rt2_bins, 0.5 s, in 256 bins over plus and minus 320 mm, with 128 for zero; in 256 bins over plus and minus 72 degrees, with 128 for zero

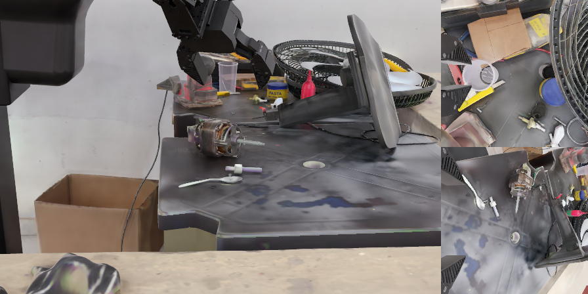R 327 -295 232, 30 64 -71, 91 -42 0, 96. L 402 703 189, 2 2 -100, -27 -96 -3, 30. Camera 232 -1278 428, 7 95 -30, 100 -7 0

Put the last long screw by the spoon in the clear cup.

1 128 128 128 128 128 128 27 128 128 128 128 128 128 183
